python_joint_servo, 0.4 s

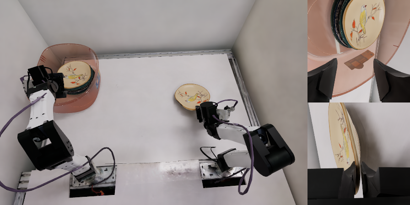R joints 19 76 16 17 25 94, 312 -243 57, 77 -19 -60, -63 -16 -76, 7. L joints 21 89 70 -26 0 -74, 409 446 197, 63 29 -72, 75 1 66, 63. Camera -133 32 940, 49 -3 -87, -6 -100 0
right.servo_j([0.332, 1.318, 0.282, 0.301, 0.432, 1.645])
right.gripper.move(0.007)
left.servo_j([0.363, 1.551, 1.214, -0.462, -0.008, -1.290])
left.gripper.move(0.063)

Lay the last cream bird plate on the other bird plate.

right.servo_j([0.450, 1.080, 0.476, 0.060, 0.472, 1.644])
right.gripper.move(0.000)
left.servo_j([0.190, 1.187, 1.024, -0.447, 0.130, -1.282])
left.gripper.move(0.064)
